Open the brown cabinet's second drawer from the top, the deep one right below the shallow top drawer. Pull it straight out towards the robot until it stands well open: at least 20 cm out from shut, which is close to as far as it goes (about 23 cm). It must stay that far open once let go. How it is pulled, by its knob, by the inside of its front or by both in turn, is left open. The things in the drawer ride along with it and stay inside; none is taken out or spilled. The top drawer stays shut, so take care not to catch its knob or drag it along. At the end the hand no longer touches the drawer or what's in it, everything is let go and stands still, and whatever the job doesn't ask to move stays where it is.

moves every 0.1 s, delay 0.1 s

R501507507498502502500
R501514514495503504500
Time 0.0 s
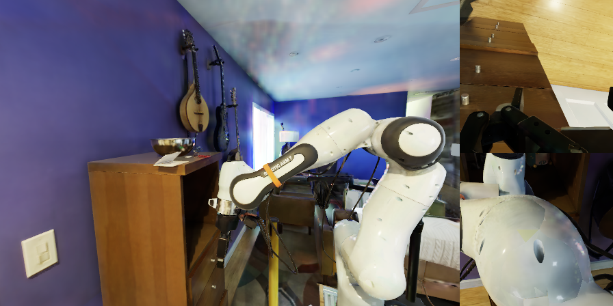C506 R488611399486598487489486402087e604505372

R502523524492505507493
R503530531490506509493
R503534534489506511495
R502536534488506511500
R501536533489506511500
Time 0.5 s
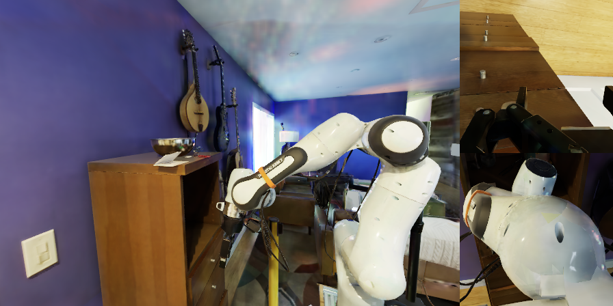C506 R490620409474594477483472405080e600505376

R499535532489506511500
R498535532490506511492
R497536533490506511492
R496536535491506510494
R494536537491506510496
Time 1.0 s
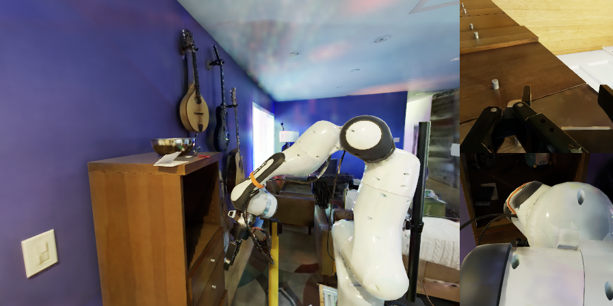C506 R492634420459584466479455413072e589505384

R492537537490506510495
R491537537490506510500
R490539537491505509500
R490538535492505509500
R490535532493504508500
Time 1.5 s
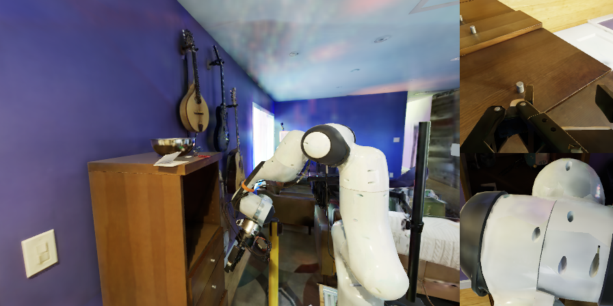C506 R491646431445573459477440423067e569509391

R491530527494503507500
R491522522496502505500
R490518516496502505493
R488513511497501505493
R488511508497501505495
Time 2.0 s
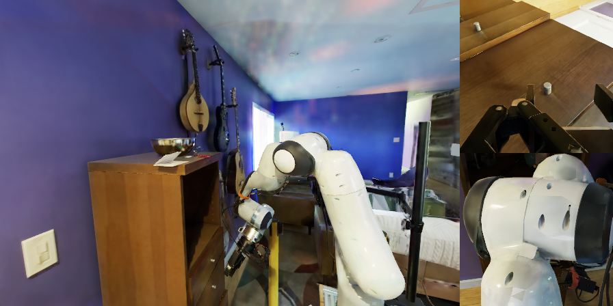C506 R490655437440567456478433429060e554516397

R489510507498501505500
R489509507498501505500
R490508507498501505500
R491508507498502504500
R492506506499501504500
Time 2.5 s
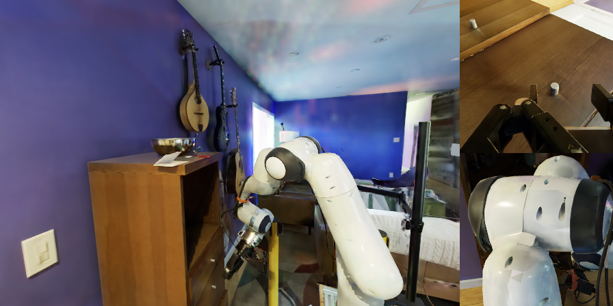C506 R488659437437563455478430432060e549520400

R493504505499501503500
R494501505
R494499505
R494498505
R494498504
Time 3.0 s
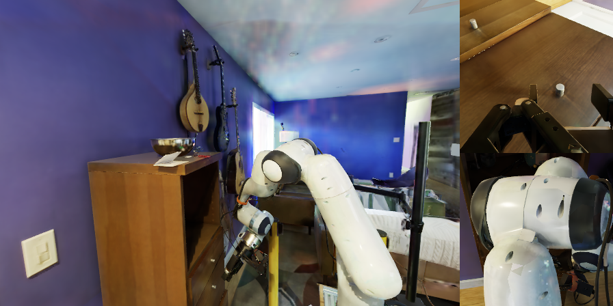C506 R487660438436562455478429433060e548521401

R496498503
R498500502
hold
hold
hold
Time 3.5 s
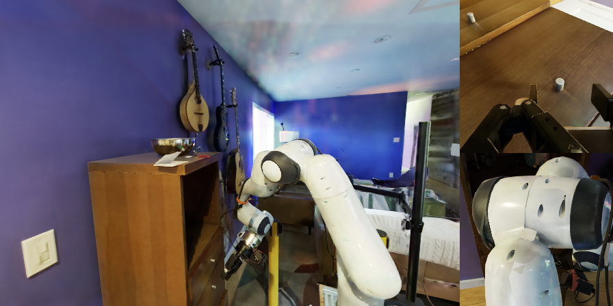C506 R486660439435561455480429432060e547522401

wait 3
R494504497500500500494
R488508493500500500494
R482513490500500500488
R479517489501500499493
R481518490501499499490
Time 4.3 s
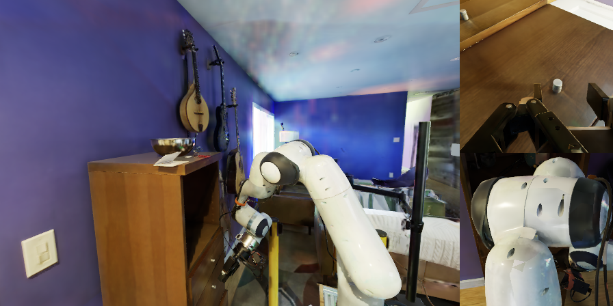C506 R481662436433559455481428433046e545523402

R483518492502499498495
R488515496502500497494
R491512498502500497500
R495509500502500497500
R497507501502500498500
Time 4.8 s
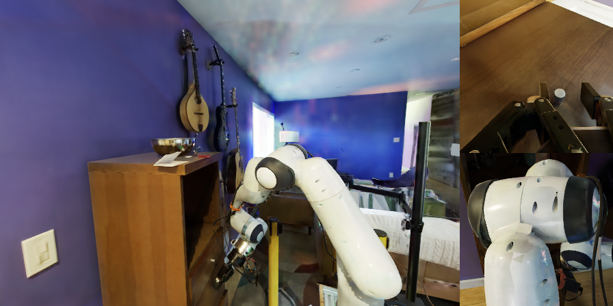C506 R476666433434559454482427434039e541526402

R499506501502501498500
R499505501502501498500
R500504501502500498500
R501503501502500498500
R501503501502500498461
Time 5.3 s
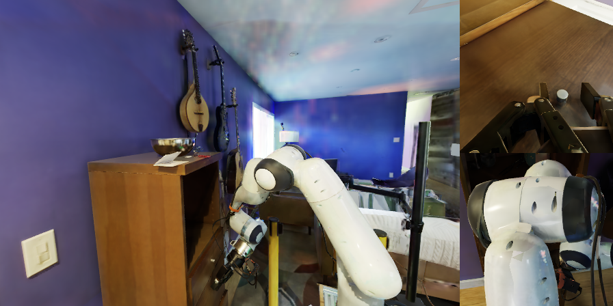C506 R476666433434559454482427434039e540527402

R501503501502500497461
R501503500502500498464
R500502499502500498473
R500500499501500499482
R500500500500500499488
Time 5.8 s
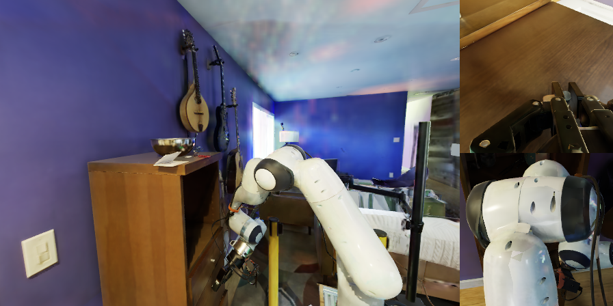C506 R476667433435561455481429432013e541526401

R500500500500500499488
R500500500500500499488
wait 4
R505500498
R510500497
R522500493
R534500489
R548500485
R559500481
R560500481
R562500480
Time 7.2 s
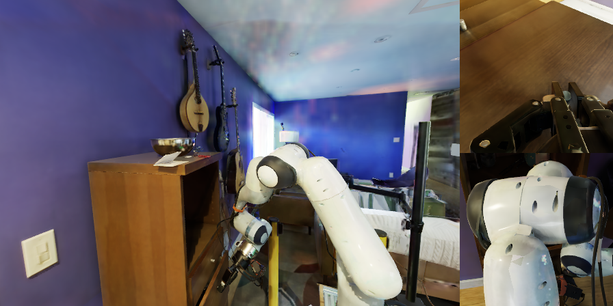C506 R485667431434561456480429432013e544524401

R563499480
R558499481
R559499481
R560499480
R556499481
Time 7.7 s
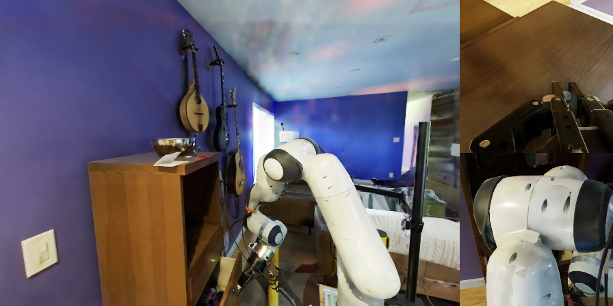C506 R502667426434561456480430432013e550520402

R557499481
R558499480
R555499481
R554499482
R553499482
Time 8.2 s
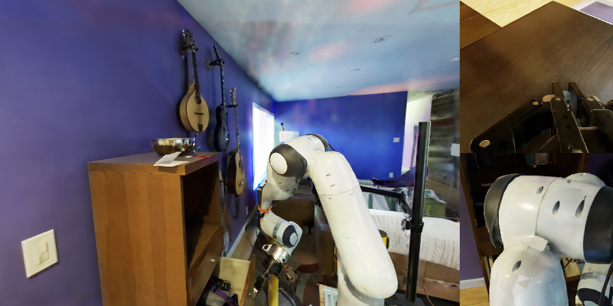C506 R519667421435561456480430432013e557517403

R546499484
R539499486
R530499489
R523499491
R517499493
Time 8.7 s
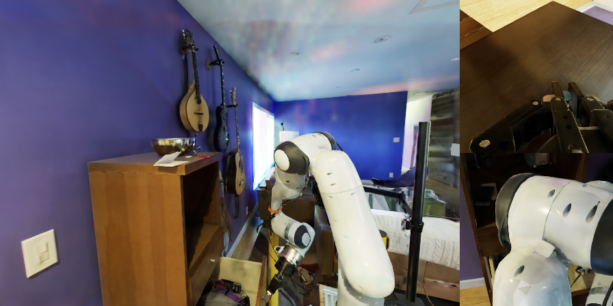C506 R529667418435561456480429432013e561516404

R514499494
R513499494499500500523
R514499494499500500523
R516497496499500500539
R515493498499500500531
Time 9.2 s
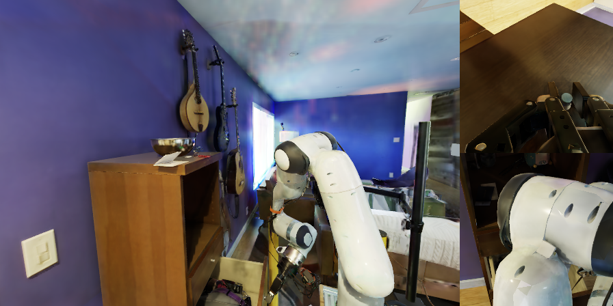C506 R532668418435562456479430432030e562515404

R518484504499500501539
R521477509499500501531
R523469514499501502536
R522463518499502502527
R516465516499503503523
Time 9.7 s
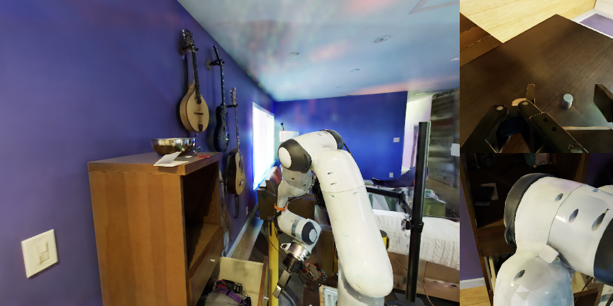C506 R540664422437563455480430431072e567513404

R511469512499503503515
R505478505498502502506
R502485499
R500490496
R500492495
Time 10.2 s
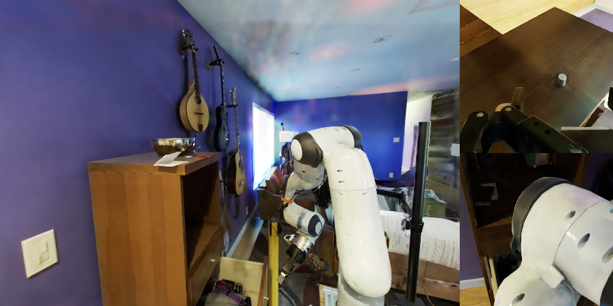C506 R543658426435562456480431431087e576510401

R500493495
R500493495
R500493496
R500494497
R500495497
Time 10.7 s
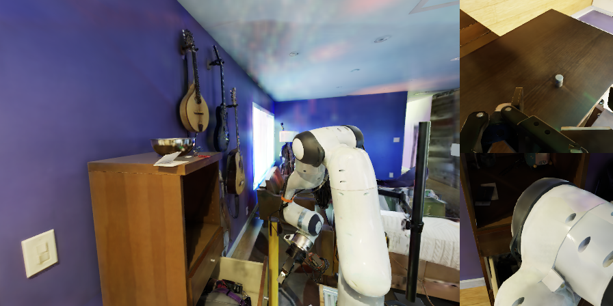C506 R543657425436562455480429432087e577509400

R500497498
hold
hold
hold
R501502500
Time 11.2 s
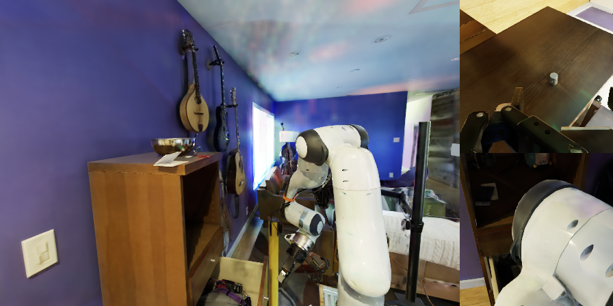C506 R543656425435561455480429433087e579509399

R501502501
R501502501
R501502501
R501502501
R501502501
R501502500
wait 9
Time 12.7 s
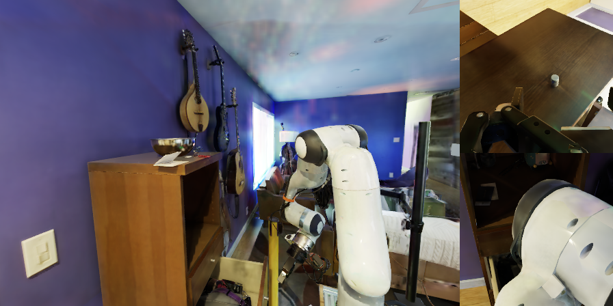C506 R543656425435561455479429433087e579509400

hold
hold
hold
hold
hold
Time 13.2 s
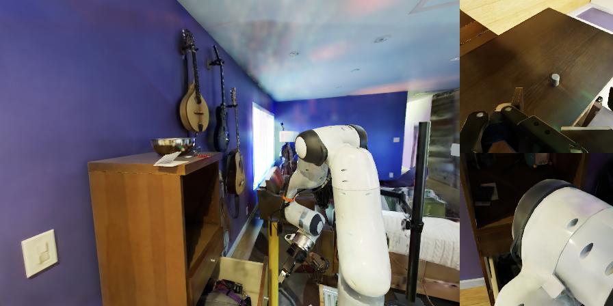C506 R543656425435561455479429433087e579509400

done
